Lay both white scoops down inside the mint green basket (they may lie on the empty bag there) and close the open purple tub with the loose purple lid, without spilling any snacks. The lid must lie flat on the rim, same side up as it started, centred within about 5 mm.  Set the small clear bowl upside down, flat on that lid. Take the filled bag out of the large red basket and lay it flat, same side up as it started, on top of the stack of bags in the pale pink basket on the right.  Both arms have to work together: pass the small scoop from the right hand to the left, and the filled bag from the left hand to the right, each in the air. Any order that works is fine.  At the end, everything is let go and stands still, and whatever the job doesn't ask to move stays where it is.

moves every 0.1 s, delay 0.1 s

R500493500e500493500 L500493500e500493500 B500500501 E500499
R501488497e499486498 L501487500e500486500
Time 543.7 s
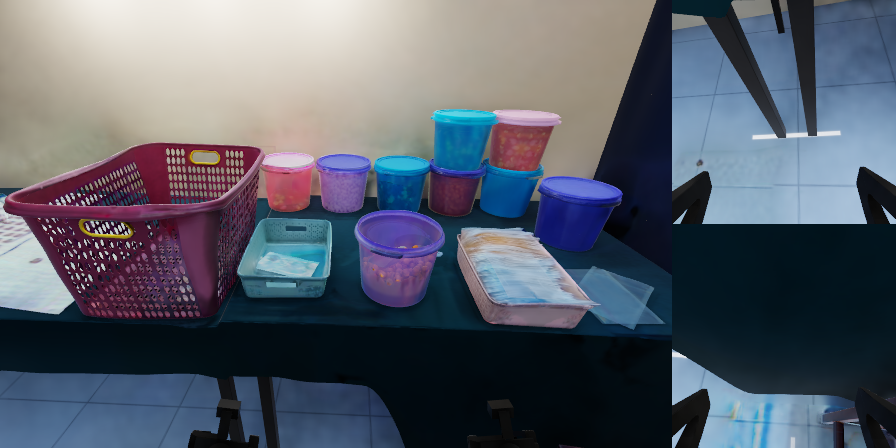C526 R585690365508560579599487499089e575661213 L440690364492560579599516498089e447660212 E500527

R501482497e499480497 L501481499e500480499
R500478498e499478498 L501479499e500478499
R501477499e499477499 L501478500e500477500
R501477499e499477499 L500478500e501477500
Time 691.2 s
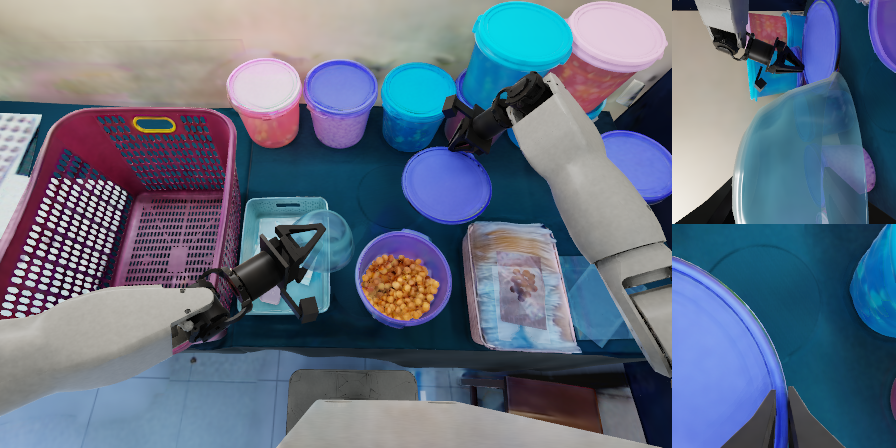C566 R570663380459590516535499594007e614620265 L495628307575522562483598486048e363574231 E500566

R482507461498495499500
R483505463499495500500
R483500465500495500500
R484500466500496500500
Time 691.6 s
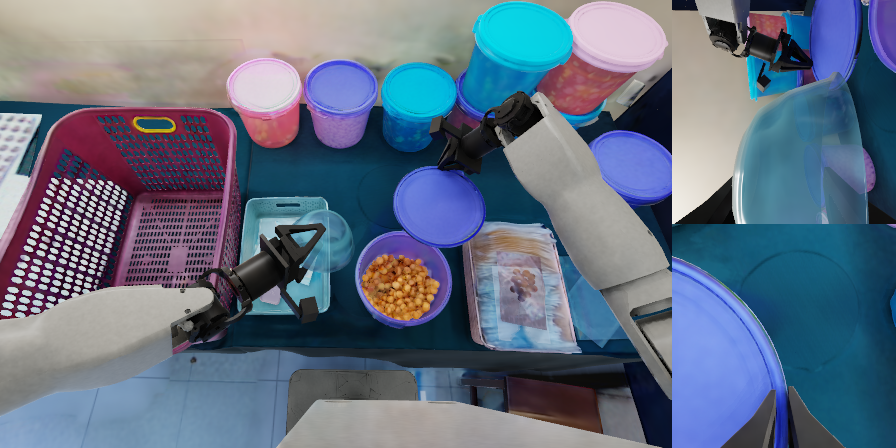C566 R562666366459590512528500596007e617624257 L495628307575522562483598486048e363574231 E500566

R483500466499496500500
R483500466499495500500
R483500465500495500500
R483500466500496500500
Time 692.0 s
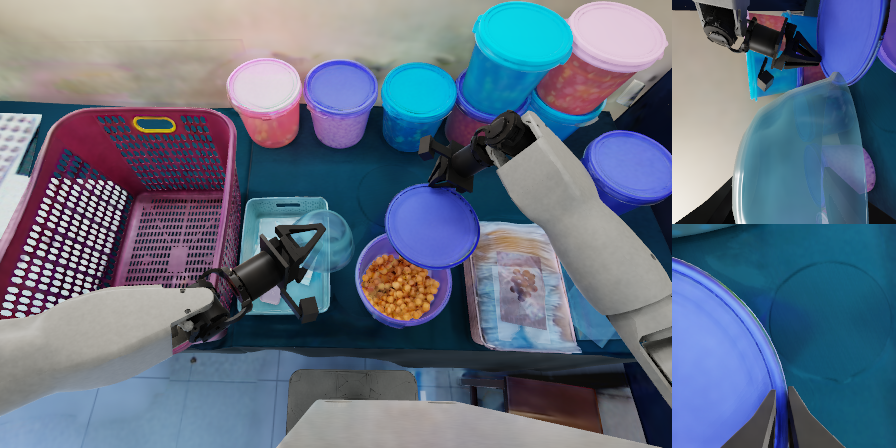C566 R555665354458590509522500598007e620626249 L495628307575522562483598486048e363574231 E500566

R483502465499496499500
R483501466500495499500
R485499471500496500500
R489499476500497500500
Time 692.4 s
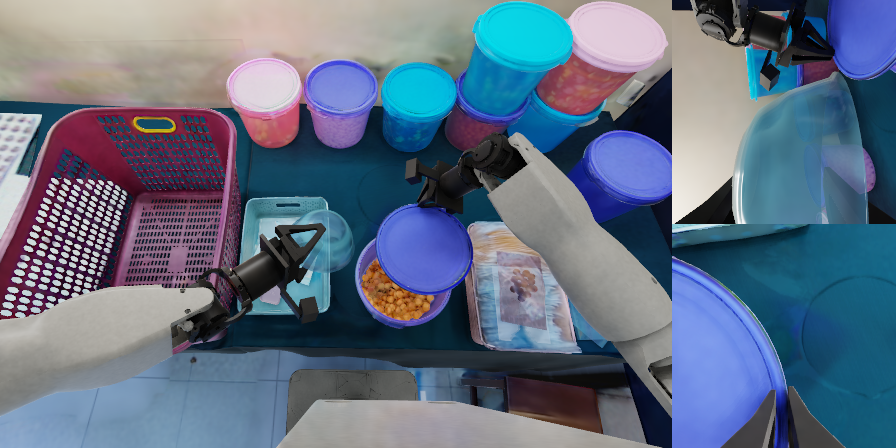C566 R547665340458590506515500599007e622628242 L495628307575522562483598486048e363574231 E500566

R492500481
R494499486500498500500e497504490
R495501489e495505491
R495504491
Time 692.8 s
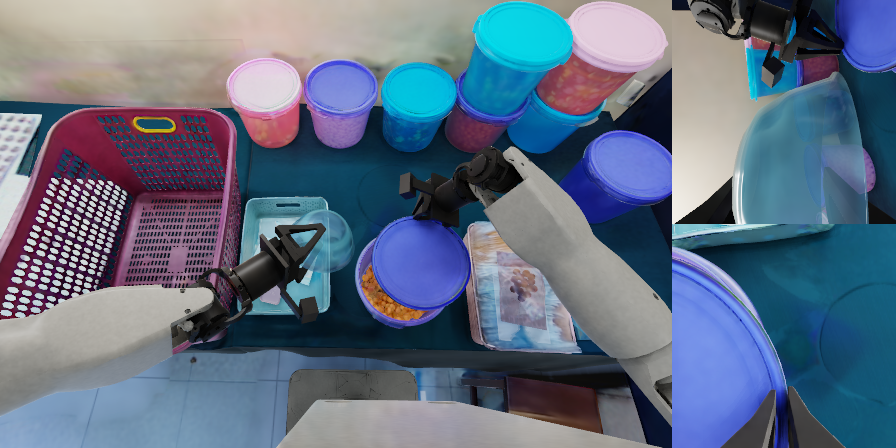C566 R545665334458591506513500599007e622629238 L495628307575522562483598486048e363574231 E500566

R493504491
R494503492500498500500
R496502494
R497502495
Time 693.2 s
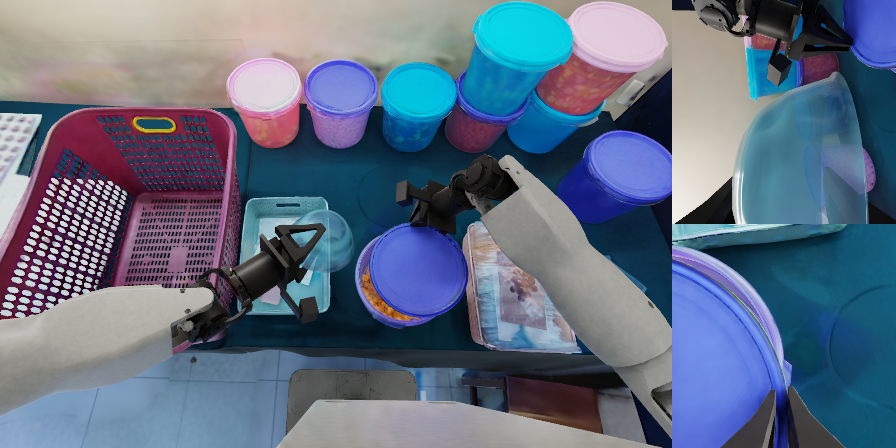C566 R543667331458591504512501599007e621630236 L495628307575522562483598486048e363574231 E500566

R497502495
R498502496
R498500498e495502497
R499498500e495502498
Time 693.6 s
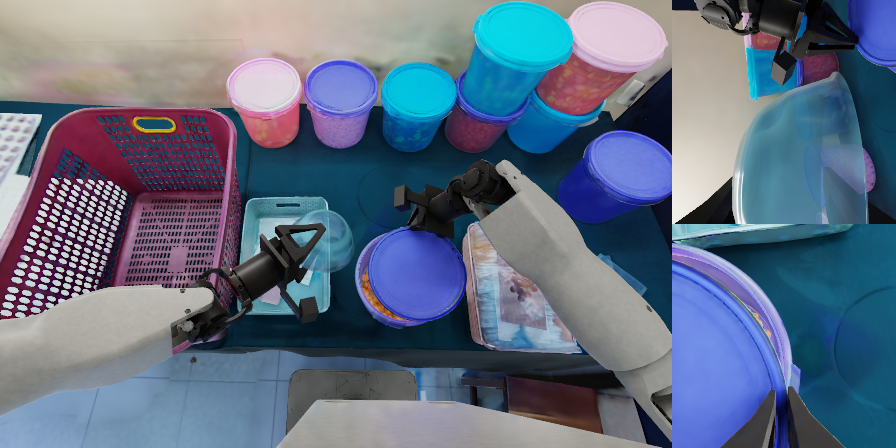C566 R543669329458591505512500599007e621630235 L495628307575522562483598486048e363574231 E500566

R498498499
R498498499
R499498500
hold
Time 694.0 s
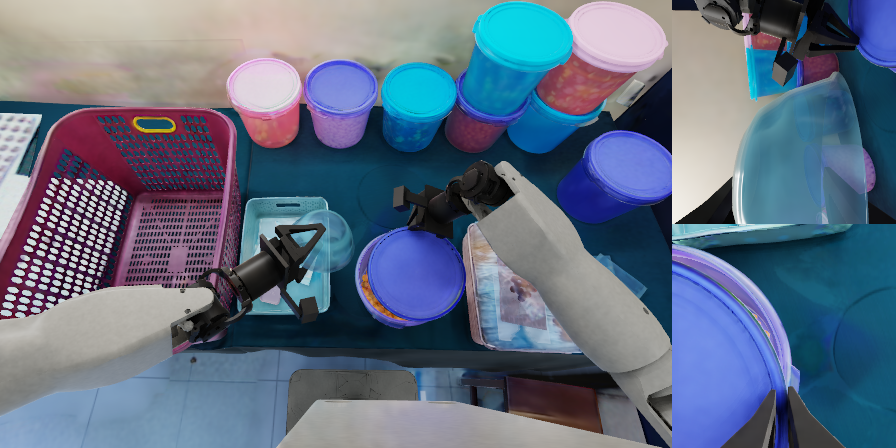C566 R542669329458591505511500599007e620631234 L495628307575522562483598486048e363574231 E500566

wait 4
R495501500
R491503501
R492502501
R493503500
R495503501
R494503501
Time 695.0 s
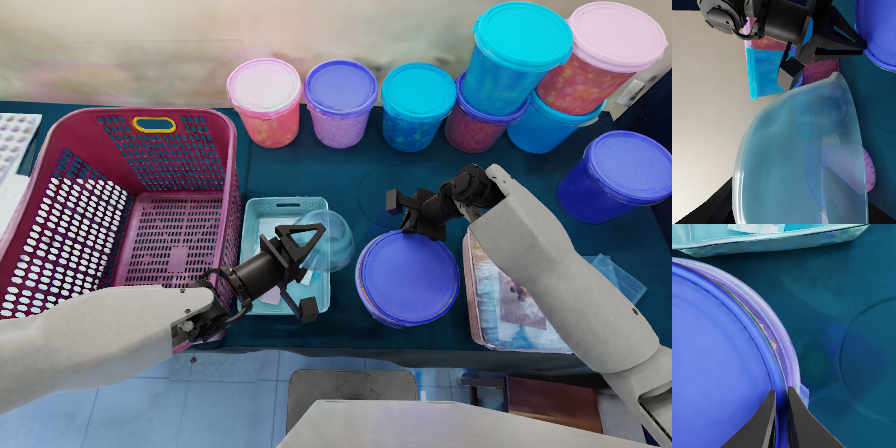C566 R539670328458591504510501599007e617632234 L495628307575522562483598486048e363574231 E500566

R495502502e490504499
R497504501e490504497
R498505500
R499506499
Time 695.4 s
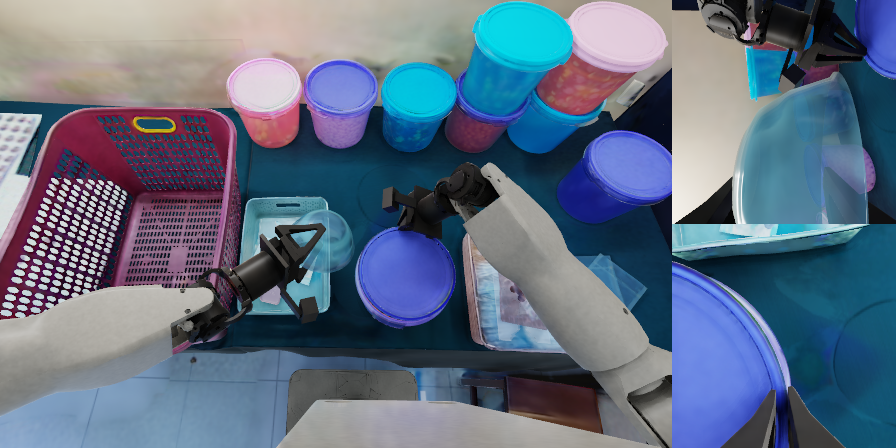C566 R537671330458591505511499599007e615634234 L495628307575522562483598486048e363574231 E500566

R500504499
hold
hold
hold
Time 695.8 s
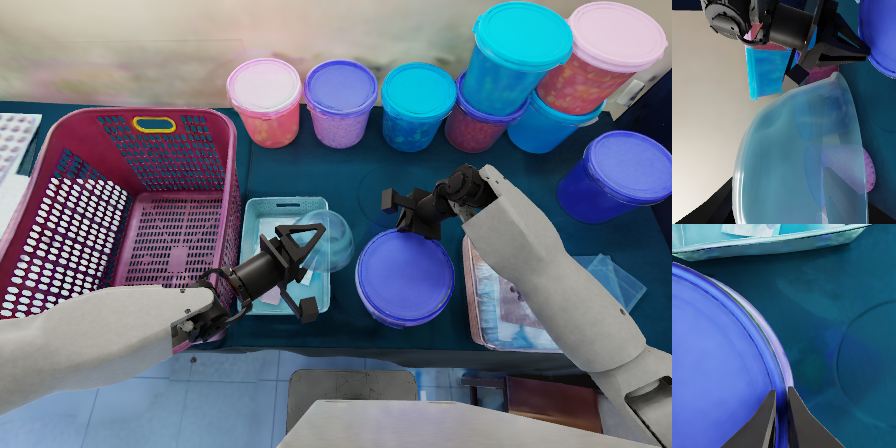C566 R537672329458590504511500599007e614634234 L495628307575522562483598486048e363574231 E500566

hold
R501500500500500500515
R500499500500500500515
R500497500500500500511
R500495500
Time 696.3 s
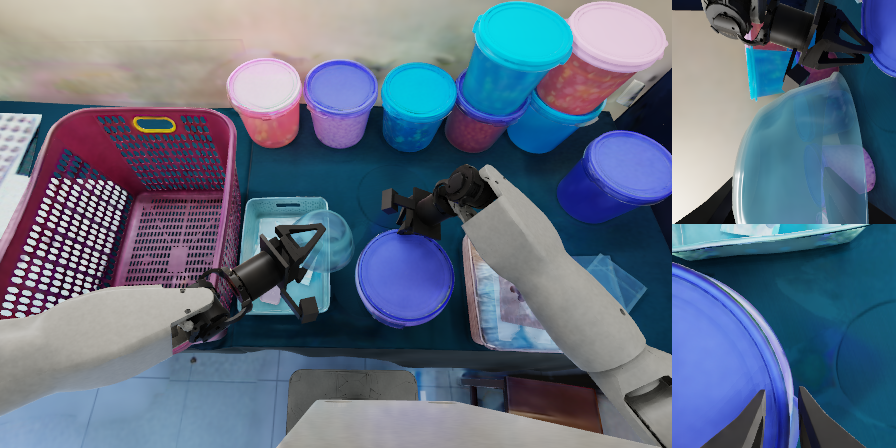C566 R537672330458590505511500599021e614634234 L495628307575522562483598486048e363574231 E500566

R503482501
R506469502
R518468504
R530471510
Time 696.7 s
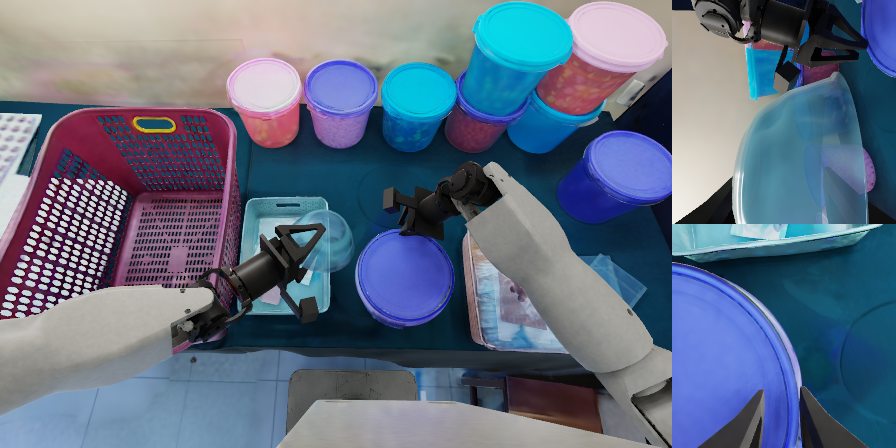C566 R538667328457590503510501599022e617633234 L495628307575522562483598486048e363574231 E500566

R533479508
R533485505 L514504500
R533485504 L528510500
R535485505 L540513498
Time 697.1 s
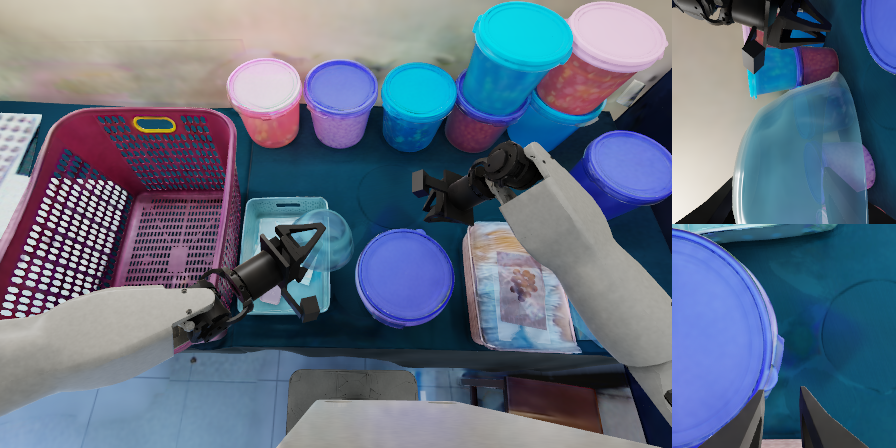C566 R550658332458590505511500599022e624628236 L497629308574522563483598486048e364575232 E500566

R524490503e523483502 L530507498
R524491502e525481502 L526508498
R530489503 L527511500
R539484509 L535515500
